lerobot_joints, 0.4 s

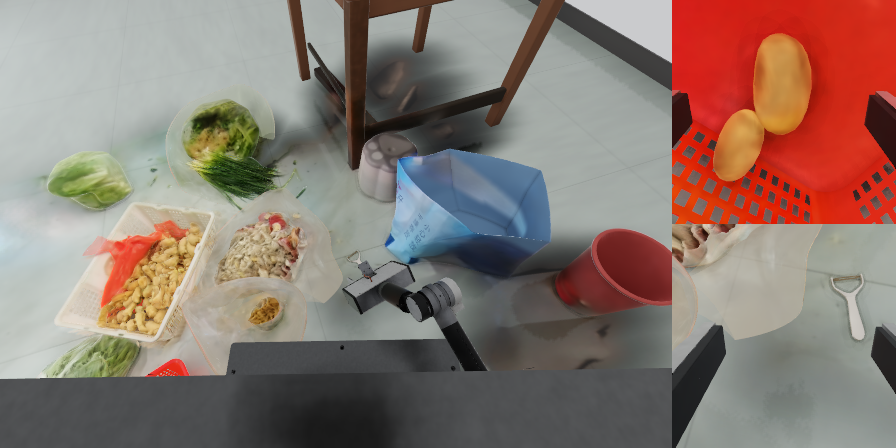R joints 91 -93 -115 -96 1 61 -6, 452 -53 297, 54 30 -79, 49 -87 0, 55. L joints -31 -97 87 -105 2 45 -67, 6 460 72, 0 0 -100, 96 -29 0, 65. Torso joints 147. Base. Camera 145 -3 1066, 53 1 -85, -1 -100 -3
{"right_j1.pos": 91.1, "right_j2.pos": -93.5, "right_j3.pos": -114.7, "right_j4.pos": -95.9, "right_j5.pos": 0.8, "right_j6.pos": 60.5, "right_j7.pos": -5.8, "right_grip.pos": 68, "left_j1.pos": -30.9, "left_j2.pos": -97.4, "left_j3.pos": 86.9, "left_j4.pos": -104.9, "left_j5.pos": 1.7, "left_j6.pos": 45.3, "left_j7.pos": -66.7, "left_grip.pos": 79, "t1.pos": 146.5, "forward.pos": 0.0, "left.pos": 0.0, "turn_left.pos": 0.0}

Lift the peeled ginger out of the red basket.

{"right_j1.pos": 91.1, "right_j2.pos": -93.5, "right_j3.pos": -114.7, "right_j4.pos": -95.9, "right_j5.pos": 0.8, "right_j6.pos": 60.5, "right_j7.pos": -5.8, "right_grip.pos": 67, "left_j1.pos": -32.5, "left_j2.pos": -97.2, "left_j3.pos": 87.3, "left_j4.pos": -101.0, "left_j5.pos": 2.1, "left_j6.pos": 43.2, "left_j7.pos": -66.2, "left_grip.pos": 73, "t1.pos": 146.5, "forward.pos": 0.0, "left.pos": 0.0, "turn_left.pos": 0.0}
